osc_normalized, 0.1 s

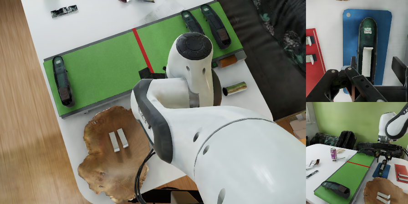R 505 107 106, -3 1 -100, 93 38 -2, 61. Camera 298 178 854, 24 0 -97, 5 -100 1

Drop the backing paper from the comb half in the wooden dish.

[0.001, -0.005, -0.057, 0.000, 0.000, 0.000, -0.40]
